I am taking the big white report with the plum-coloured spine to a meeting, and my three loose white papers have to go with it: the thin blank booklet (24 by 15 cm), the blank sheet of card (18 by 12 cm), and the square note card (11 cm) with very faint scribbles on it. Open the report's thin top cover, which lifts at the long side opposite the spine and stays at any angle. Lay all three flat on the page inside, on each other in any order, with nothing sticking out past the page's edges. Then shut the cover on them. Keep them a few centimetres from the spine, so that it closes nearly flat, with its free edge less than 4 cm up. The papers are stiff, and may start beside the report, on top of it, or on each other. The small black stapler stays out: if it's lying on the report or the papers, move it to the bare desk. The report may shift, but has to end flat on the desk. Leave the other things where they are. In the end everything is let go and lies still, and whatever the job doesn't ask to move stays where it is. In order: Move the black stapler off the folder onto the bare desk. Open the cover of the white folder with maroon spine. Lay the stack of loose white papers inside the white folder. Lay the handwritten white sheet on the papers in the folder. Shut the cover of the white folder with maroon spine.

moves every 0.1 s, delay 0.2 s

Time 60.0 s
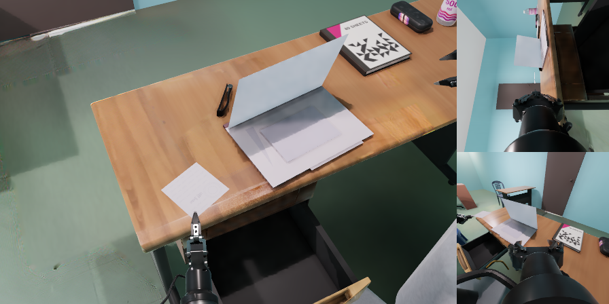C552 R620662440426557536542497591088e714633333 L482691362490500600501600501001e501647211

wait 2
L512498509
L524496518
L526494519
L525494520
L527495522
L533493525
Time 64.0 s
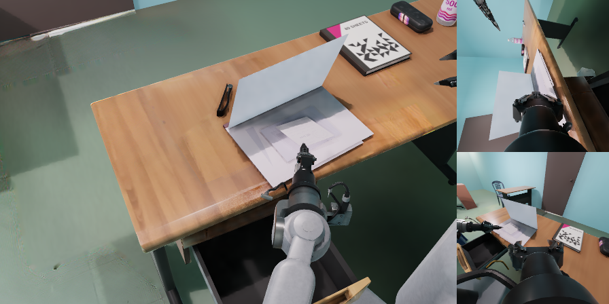C552 R620662440426557536542497591088e714633333 L546696413514527595498596473001e506682256

L502499501
L502499501
L502499501
L502499501
L502499501
L502499501
hold
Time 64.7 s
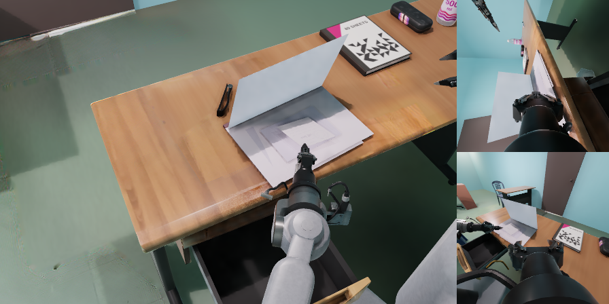C552 R620662440426557536542497591088e714633333 L546696413515527595498596473001e506682256

hold
hold
hold
L499501498493500501530
L499502495486500503530
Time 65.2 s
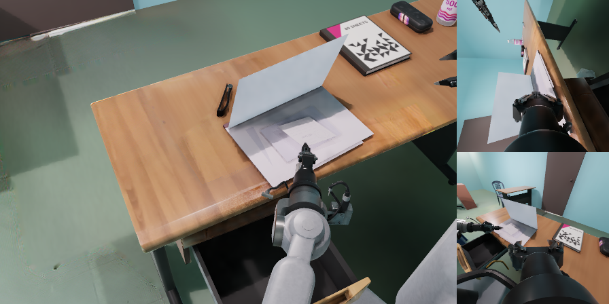C552 R620662440426557536542497591088e714633333 L547696413515527595498596473001e505682258

L500498499485500503524
L501499503486500502507
L500505500486500502500
L499509497485500503500
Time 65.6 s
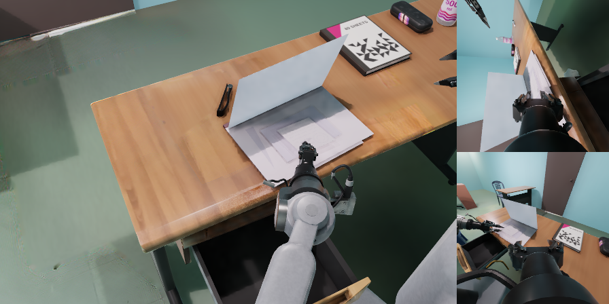C552 R620662440426557536542497591088e714633333 L546699412514548587495588452030e502680265

L499506495484501503500
L500500496485501503500
L498497497485500503500
L499498497485500503500
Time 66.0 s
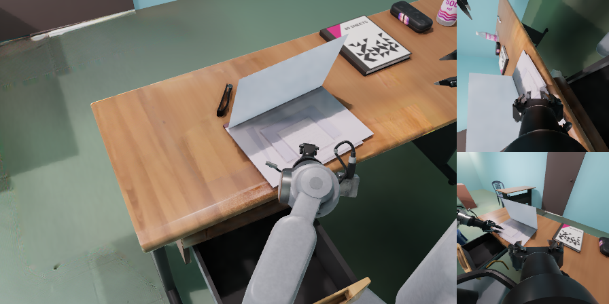C552 R620662440426557536542497591088e714633333 L546702410512565575492576435030e499678275

L498496495492500502500
L497496490
L497493487
L498487490e488489498
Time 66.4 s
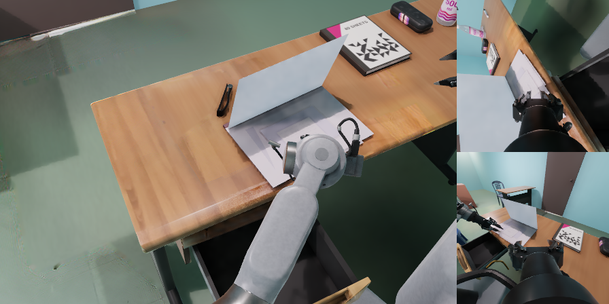C552 R620662440426557536542497591088e714633333 L546701408510576564490565425030e496673286

L495473499e486483508
L490464505501499501500
L485455512
L485449514502499500500
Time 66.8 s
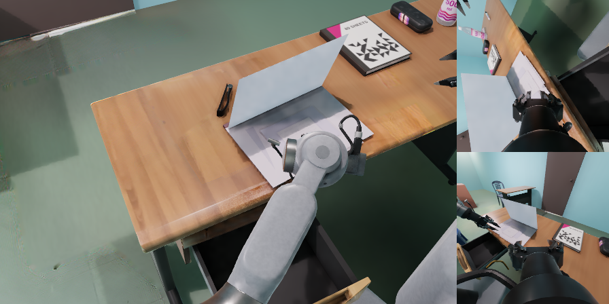C552 R620662440426557536542497591088e714633333 L544693406510577563490564424030e492668287

L480447518503499500500e480465518
L479449518503499500500e478460516
L472451519503498501500
L473453520502498500500
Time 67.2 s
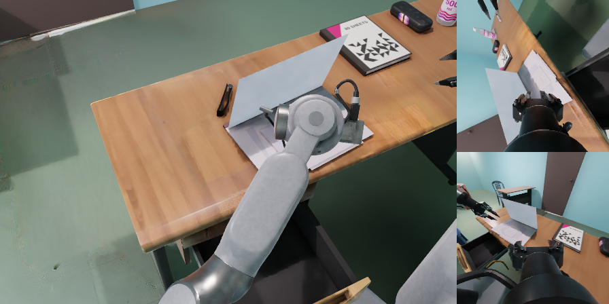C552 R620662440426557536542497591088e714633333 L540676411511575565491566425030e488659294

L472454523502498500500e486461513
L472455525503498500500e484456511
L465460527503497501500
L465466529502498500500
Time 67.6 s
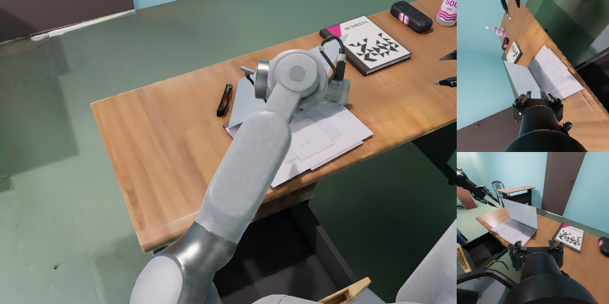C552 R620662440426557536542497591088e714633333 L529655421510573568493569428030e482644301

L470479530503498499500e495475507
L474490527503497499500e495479503
L476501519
L483501514501499500500
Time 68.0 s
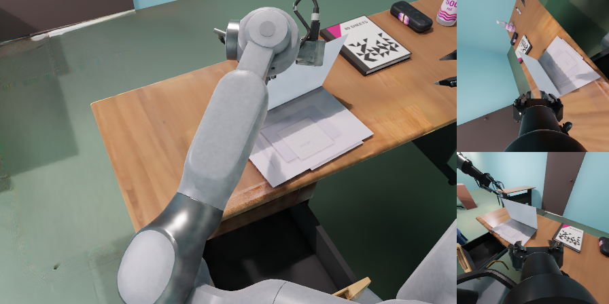C552 R620662440426557536542497591088e714633333 L518646432508570571494572430030e480635304

L491506510
L495511506e499497498
L497514504e498496498
L495511502
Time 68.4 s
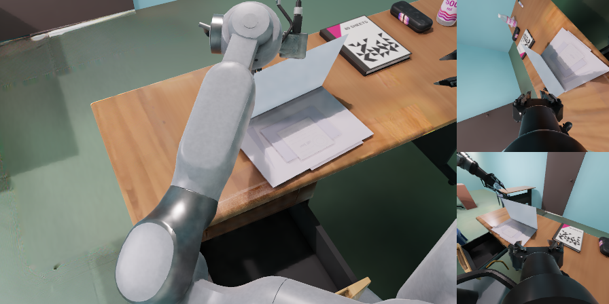C552 R620662440426557536542497591088e714633333 L513648437508569572495573431030e479633304

L494508502
L495508502
L496510502
L497510502
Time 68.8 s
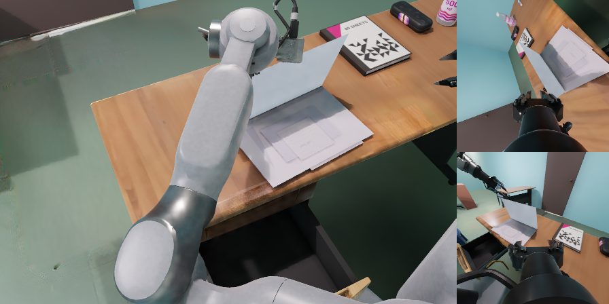C552 R620662440426557536542497591088e714633333 L512650438508569572495572431030e479632304

L498508501
L499504500
L500503500
L500502500
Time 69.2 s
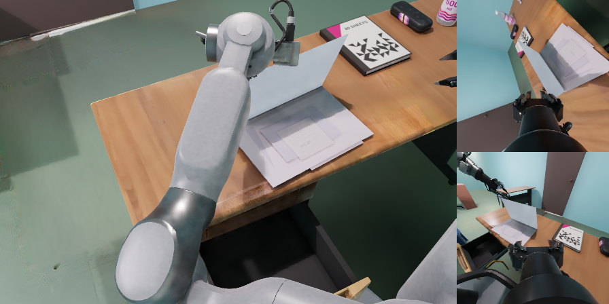C552 R620662440426557536542497591088e714633333 L511653439508569572495572431030e479633304

hold
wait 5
L506504492
L513507483500499500500
L518513476499498500500
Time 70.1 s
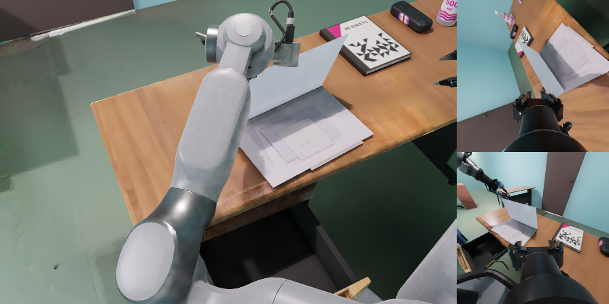C552 R620662440426557536542497591088e714633333 L512653438508569572495572431030e479634303

L521516474
L518514478
L516517479500499501500
L516520478
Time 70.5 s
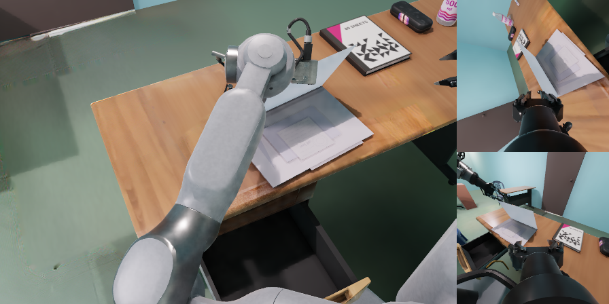C552 R620662440426557536542497591088e714633333 L520659429507570571496572430030e478638298

L520523477500499500500
L518523479
L519525479500499500500
L517524479e506522489
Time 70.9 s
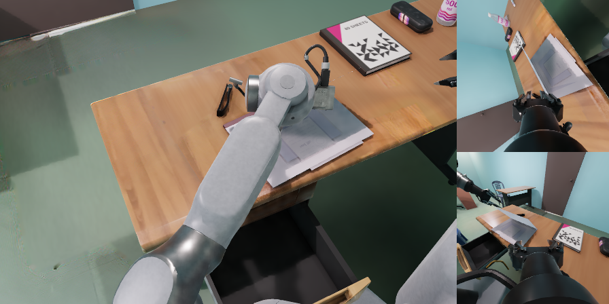C552 R620662440426557536542497591088e714633333 L525665423504569572498572431030e478642294

L517527481499499500500e509526489
L516529483499498499500
L516529485
L514531487500499499500
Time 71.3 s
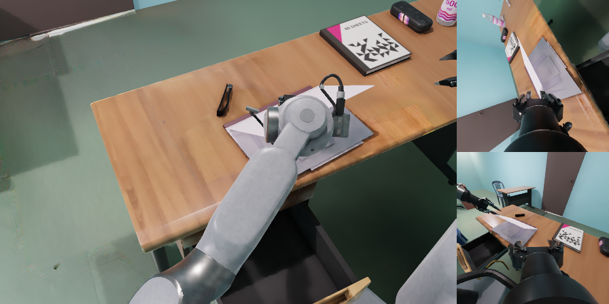C552 R620662440426557536542497591088e714633333 L532677415502569572499572431030e481651289

L511534488e515531487
L510532489499498500500e518533488
L511531492
L510530496500498499500
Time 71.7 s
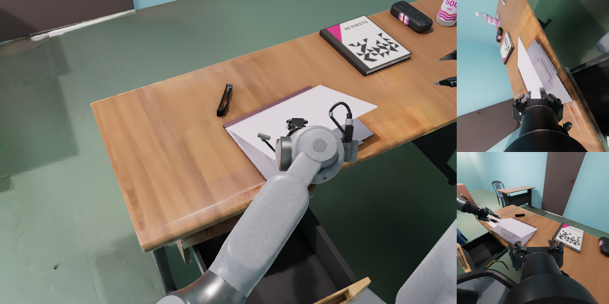C552 R620662440426557536542497591088e714633333 L536688411501569572500572431030e485659285

L506528497e517524491
L505521498e519524492
L501501497
L498485496
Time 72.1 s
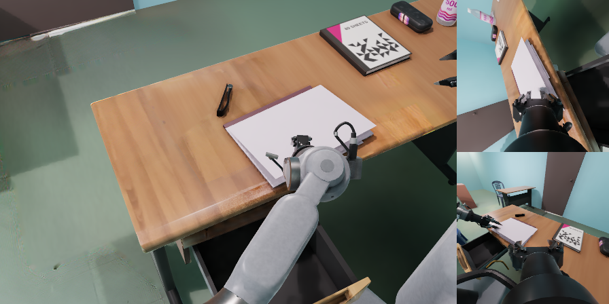C552 R620662440426557536542497591088e714633333 L539698410500569572501572431030e490667282

L493470487e500501493
L486462479e497500485
L482464470
L481468466
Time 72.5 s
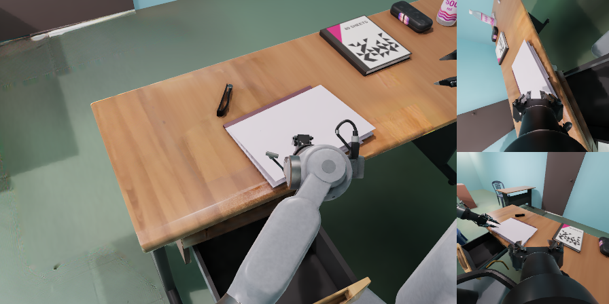C552 R620662440426557536542497591088e714633333 L537691404500570571502571430030e491669278

L481474466
L484479471
L487485476e497495475
L492490484e499498484
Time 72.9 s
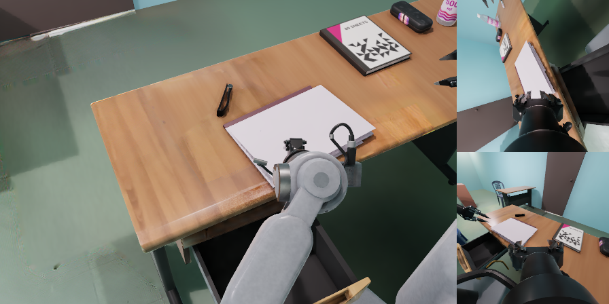C552 R620662440426557536542497591088e714633333 L531681392500569572502572431030e488666268

L493493487
L493494487
L493494488
L494494490
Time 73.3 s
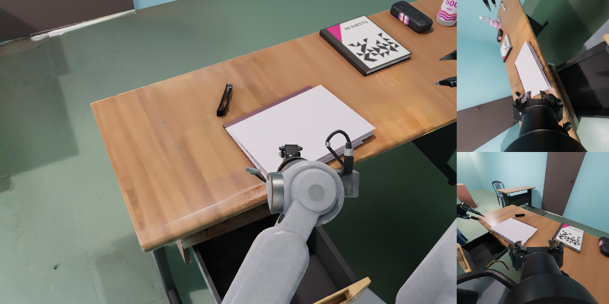C552 R620662440426557536542497591088e714633333 L529678387500569572502572431030e487664262

L495495491
L495496493
L496496493
L496496493
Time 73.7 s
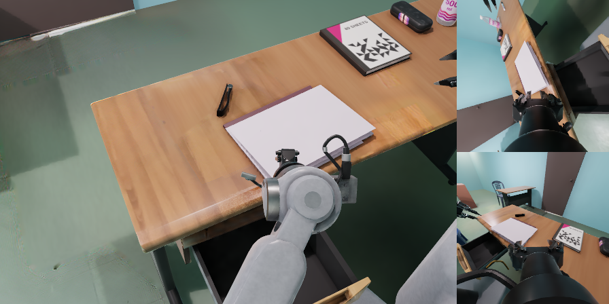C552 R620662440426557536542497591088e714633333 L527676383500569572502572431030e486662257

L496496494
L497498496
L498499498e497495497
Le497495499
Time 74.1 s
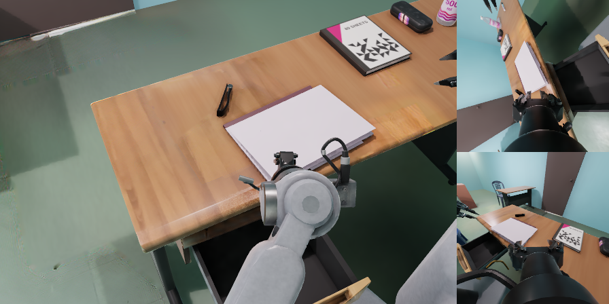C552 R620662440426557536542497591088e714633333 L526675381500569572502572431030e486661255

hold
hold
hold
hold
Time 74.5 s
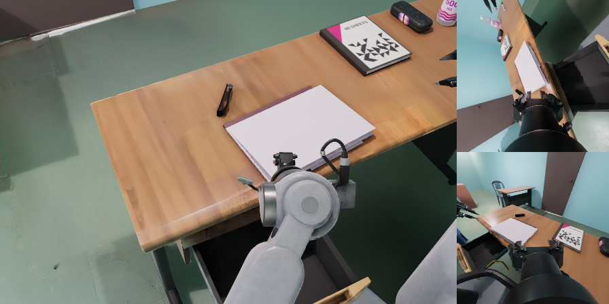C552 R620662440426557536542497591088e714633333 L526675380500569572502572431030e485661254

hold
hold
hold
hold
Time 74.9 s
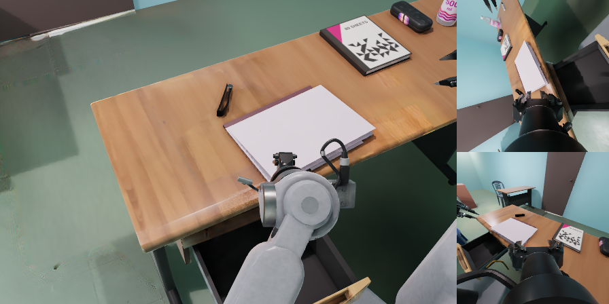C552 R620662440426557536542497591088e714633333 L525675380500569572502572431030e485660254

hold
hold
hold
hold
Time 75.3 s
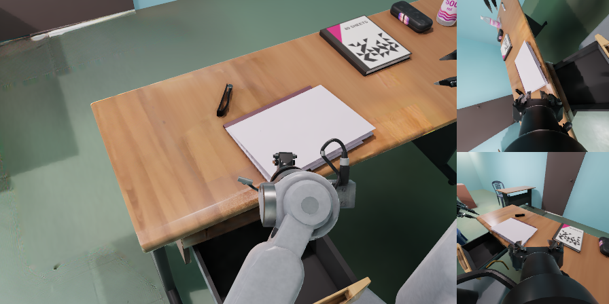C552 R620662440426557536542497591088e714633333 L525675380500569572502572431030e485660254

hold
hold
hold
hold
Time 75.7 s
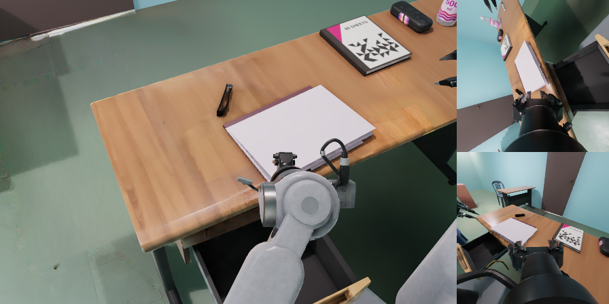C552 R620662440426557536542497591088e714633333 L525675380500569572502572431030e485660254

done
